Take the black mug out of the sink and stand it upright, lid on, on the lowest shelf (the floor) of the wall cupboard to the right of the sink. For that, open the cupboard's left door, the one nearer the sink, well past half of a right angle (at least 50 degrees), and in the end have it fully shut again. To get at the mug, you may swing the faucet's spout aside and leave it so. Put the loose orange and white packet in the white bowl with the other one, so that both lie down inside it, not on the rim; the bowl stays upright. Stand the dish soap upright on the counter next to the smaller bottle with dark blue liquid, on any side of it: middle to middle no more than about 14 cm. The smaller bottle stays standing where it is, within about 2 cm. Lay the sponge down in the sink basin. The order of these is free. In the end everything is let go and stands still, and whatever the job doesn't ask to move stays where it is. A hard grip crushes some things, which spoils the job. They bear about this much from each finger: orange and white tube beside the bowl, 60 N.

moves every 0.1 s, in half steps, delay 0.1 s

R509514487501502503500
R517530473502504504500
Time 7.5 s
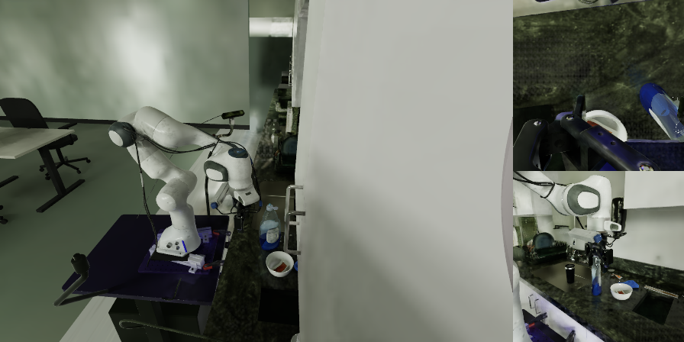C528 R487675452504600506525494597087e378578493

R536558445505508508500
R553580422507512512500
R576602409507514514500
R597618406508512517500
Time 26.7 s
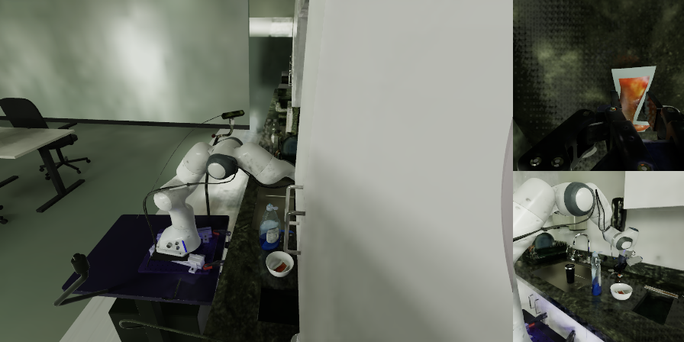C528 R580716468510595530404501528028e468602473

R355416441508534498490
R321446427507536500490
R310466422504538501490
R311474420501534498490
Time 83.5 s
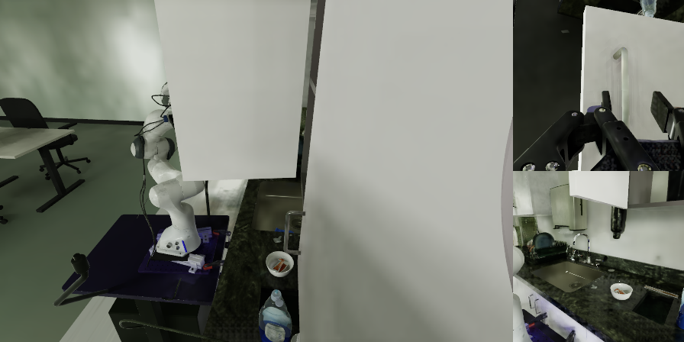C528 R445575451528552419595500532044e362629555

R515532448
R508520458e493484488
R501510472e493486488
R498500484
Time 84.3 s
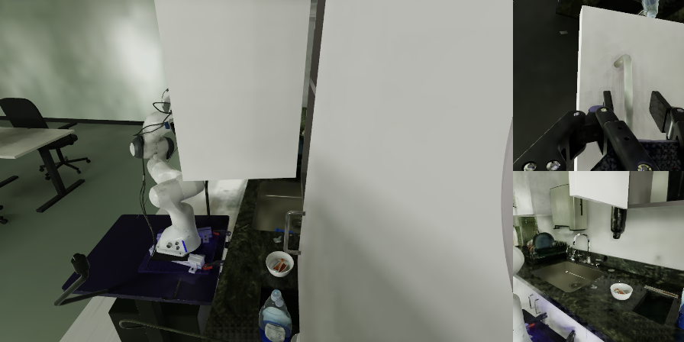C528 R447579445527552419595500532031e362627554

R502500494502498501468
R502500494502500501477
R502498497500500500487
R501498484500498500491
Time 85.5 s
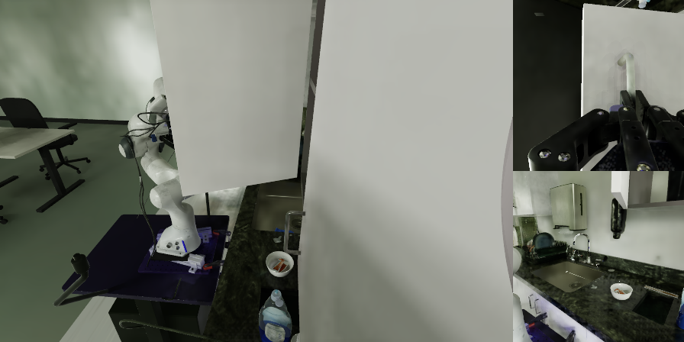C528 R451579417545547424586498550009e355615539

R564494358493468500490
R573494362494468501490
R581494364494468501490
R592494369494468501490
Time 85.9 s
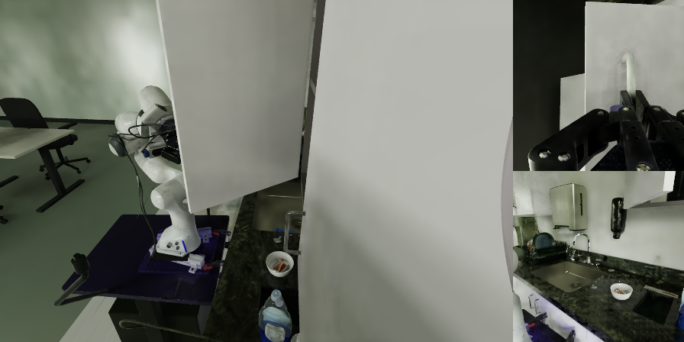C528 R459579400556544430578498562009e353604525

R600494372496468499490
R609494380496468499490
R616494384496466499490
R622494393497466498490
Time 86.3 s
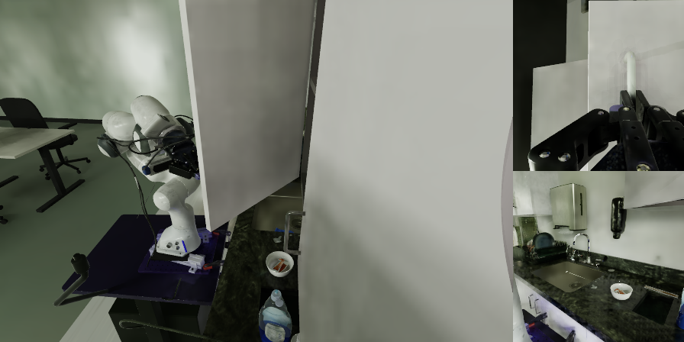C528 R475579380569540440566499575009e357592500

R626494401497466498490
R628496414495468497490
R627496422496468495490
R615496436498472496490
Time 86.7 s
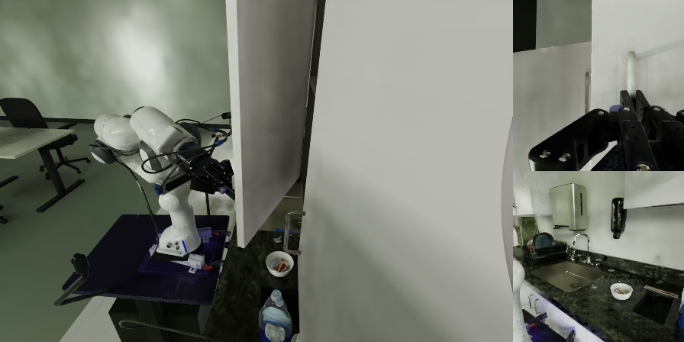C528 R494579367579537451553499585009e364588477

R606496447498474496491
R586496460499478497491
R573498469499480497491
R556498477499484497491
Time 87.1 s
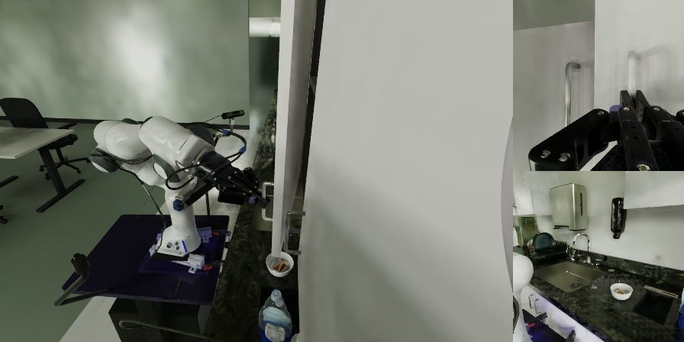C528 R509579360584535459544499590009e373587463

R545498479499486497491
R533498483501488498491
R526498486500488500491
R518498488500490500491
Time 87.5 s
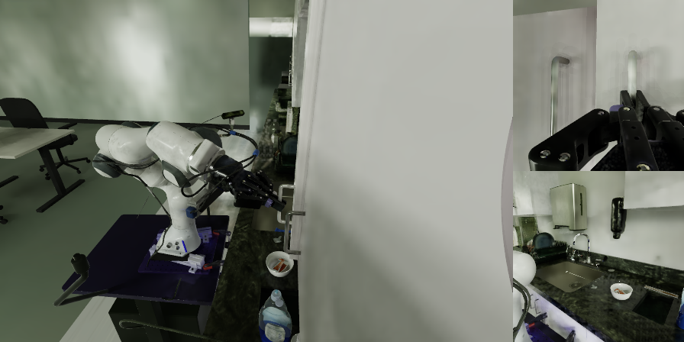C528 R516579359586534463540500592008e377588457

R512498489502492501491
R508498491502492501491
R507498490502492501491
R504498491502492501491
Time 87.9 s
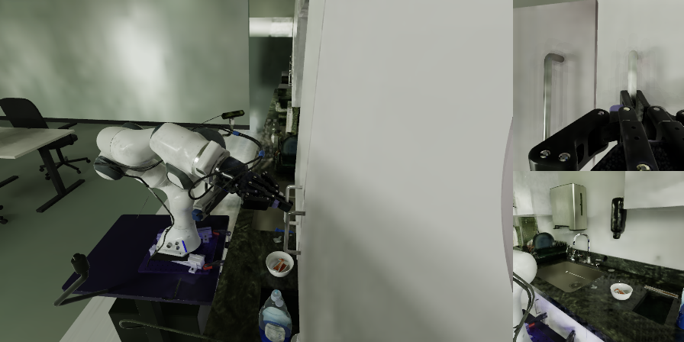C528 R519579358587533465537500593008e379589454

R504498491503492499491
R504498491503492499491
R504498491503492499491
R504498491501494498491
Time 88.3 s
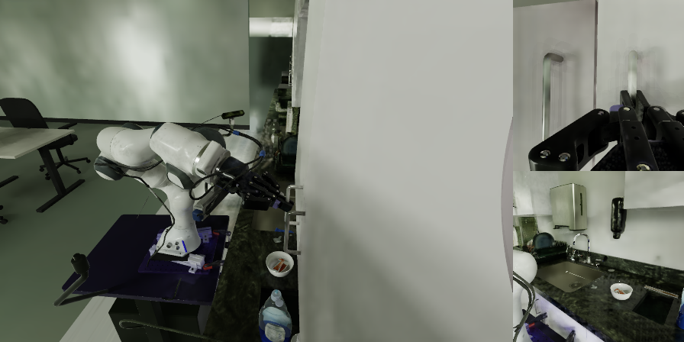C528 R519579358587534465537500593008e379589454

R504498491501494498491
R505498492501494498531
R507498490501494498531
R507498490501494498530
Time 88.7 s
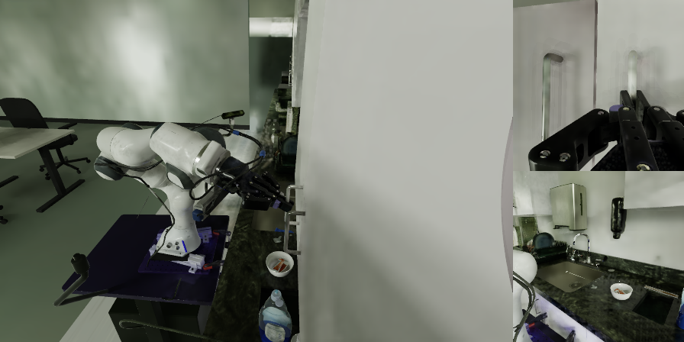C528 R520580358588534466536500593018e380589453

R495494485501496498521
R486492484501498498512
R483494489
R488498497
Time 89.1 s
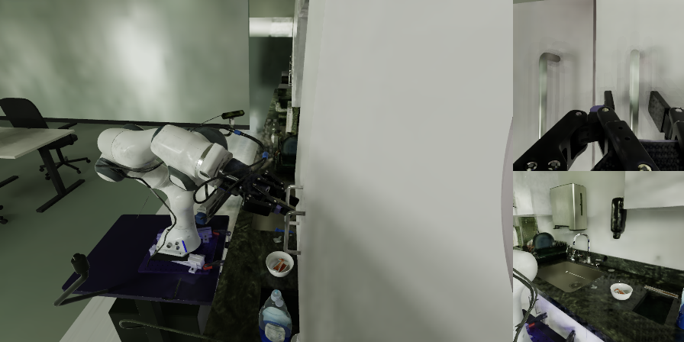C528 R521579357588533467535499594039e381589452

R493500503
R495502504
R497502505
R498502503
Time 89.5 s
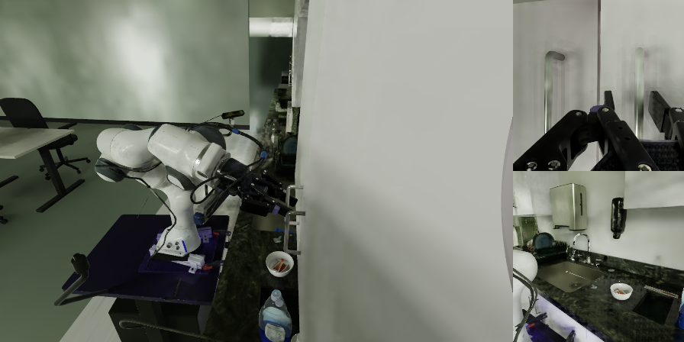C528 R520579356588534468535499594039e380589452

R498502503
R498500503
R499500504
R499500504
R499502504
hold
R499504502
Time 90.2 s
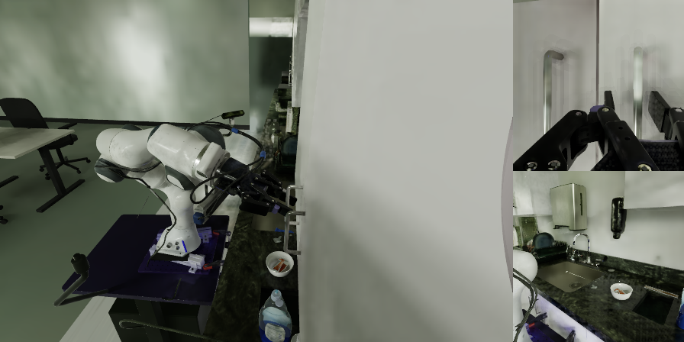C528 R520578357589534468534499594039e380589452

hold
hold
hold
hold
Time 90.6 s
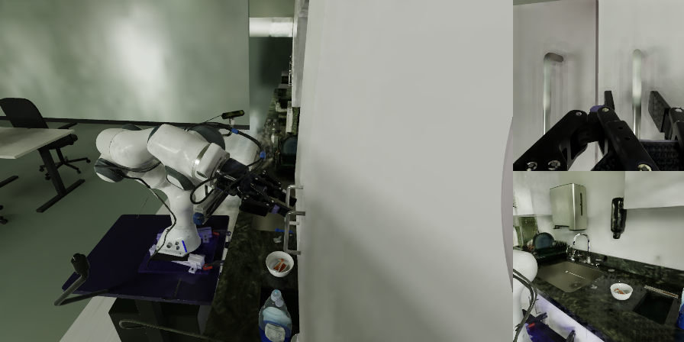C528 R520579357589534468534499594039e379589453

hold
R482496505
R464494512
R434492521
R413492532
R399494537500498500540
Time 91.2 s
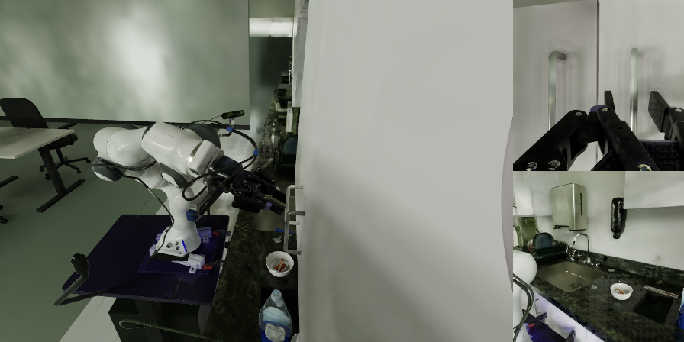C528 R513577359588534467535499594039e374590456

R396494542499498502540
R411498538499498502540
R426502533499498502536
R457506522500498500527
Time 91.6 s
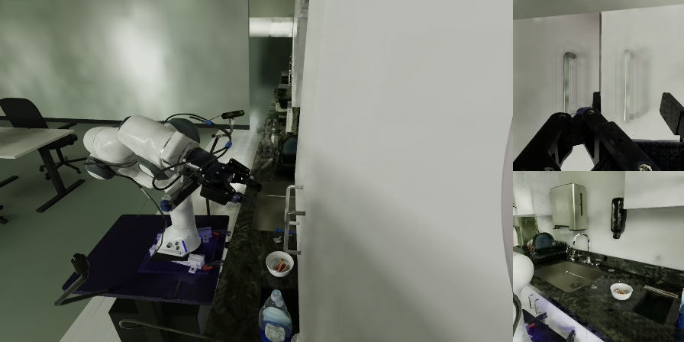C528 R499575363588534467535499594064e365592462

R481510514500498500518
R496512507499498502509
R503512502
R503510499
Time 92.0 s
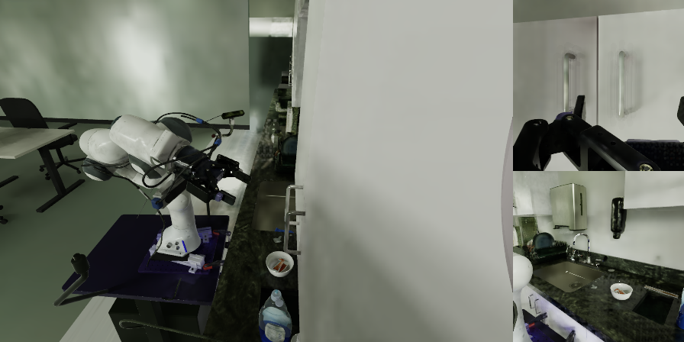C528 R495575366589533468534499594087e360595464

R501508498
R501506498
R501504498
R499504497
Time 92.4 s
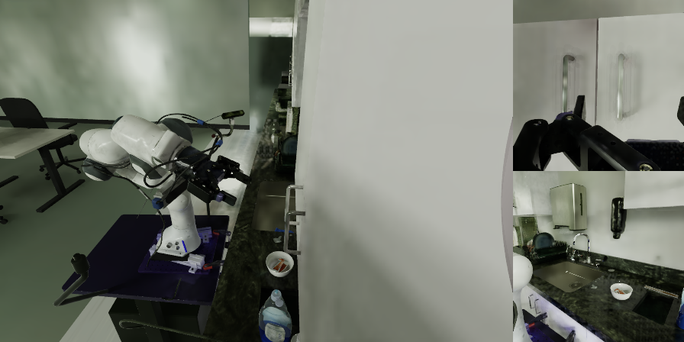C528 R495576366589534468534501594087e360595464

R501502496
R502502497
hold
hold
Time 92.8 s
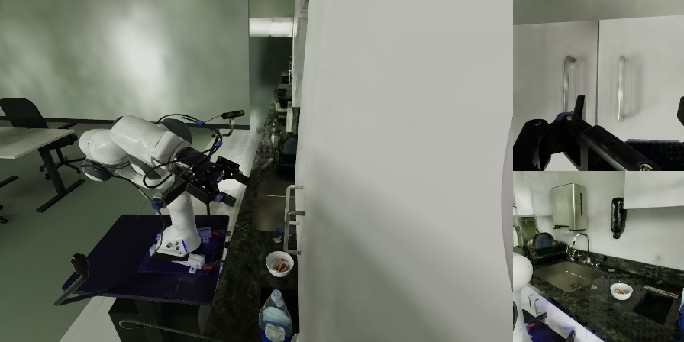C528 R495576366588534468534500594087e360595464

hold
hold
hold
R499496497
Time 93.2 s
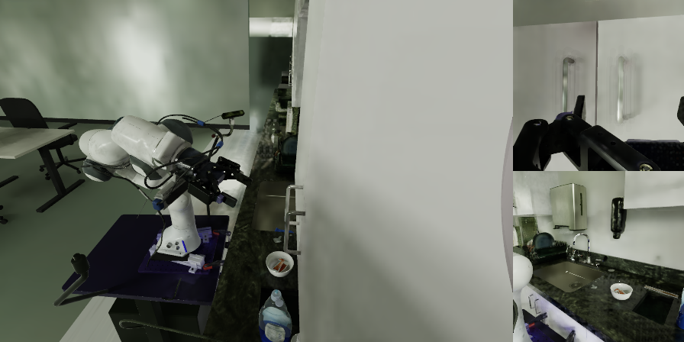C528 R496577366589534468534499594087e360595463

R499496497
R499496497
R499496497
hold
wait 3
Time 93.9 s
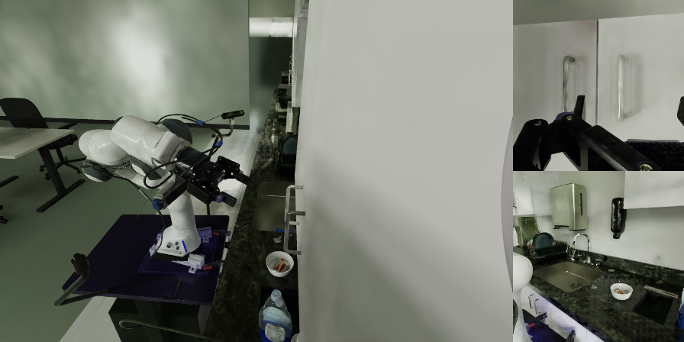C528 R495576366589533468534499594087e360595463

hold
hold
hold
hold
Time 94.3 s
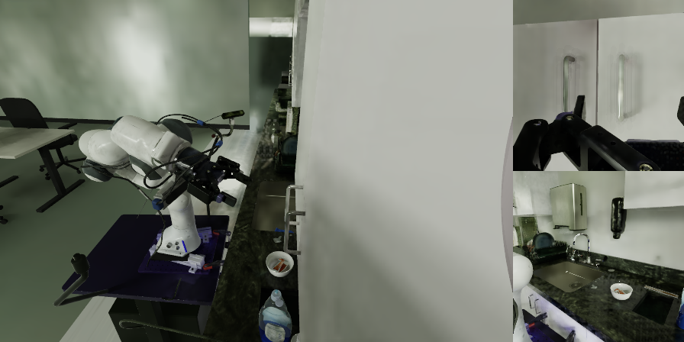C528 R495576365589533468534499594087e360595463

hold
hold
hold
hold
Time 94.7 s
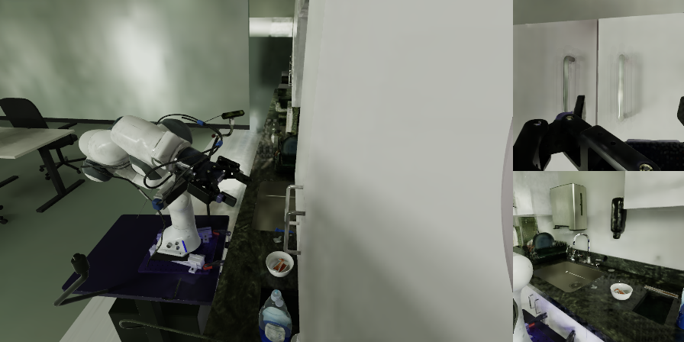C528 R495576365589533468534499594087e360595463

hold
hold
hold
hold
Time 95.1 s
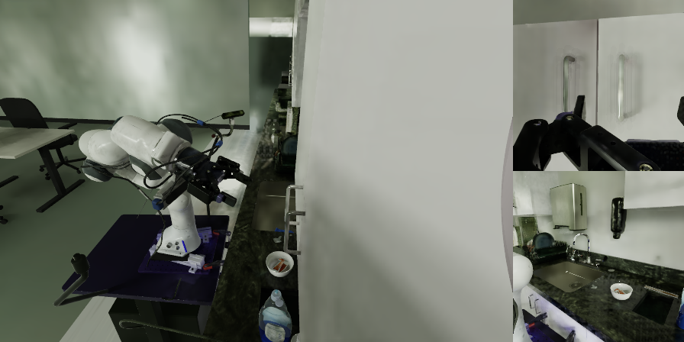C528 R495576365589533468534499594087e360595463

done
